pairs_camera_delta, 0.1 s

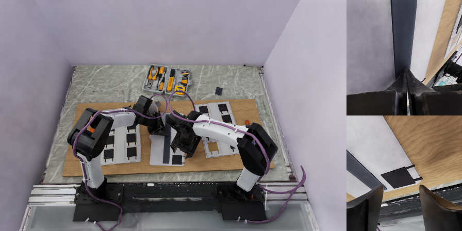R 36 169 948, -5 48 88, 88 43 -19, 52. L -33 86 1028, 69 28 66, 71 -39 -58, 0. Camera 964, 2 -50 -86

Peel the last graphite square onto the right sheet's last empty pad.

R: position x=-16 y=+1 z=-5 rotation rx=+1.1 ry=-6.2 rz=-9.9 grip=+1 | L: position x=-4 y=+5 z=+6 rotation rx=-1.5 ry=-1.8 rz=+0.0
